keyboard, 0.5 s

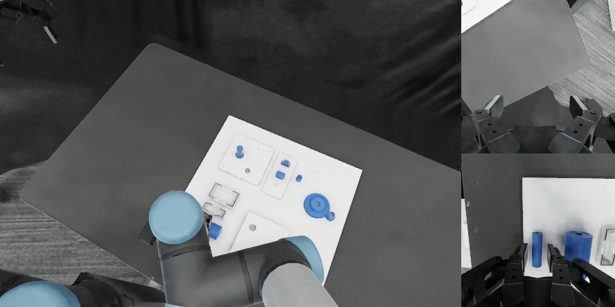R -78 733 116, 0 100 0, 45 0 89, 27. L -344 403 388, 0 100 -1, -83 -1 -56, 85. Camera 766, 0 90 43, 100 0 0

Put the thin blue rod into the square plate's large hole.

R> f1 x3 L> x1
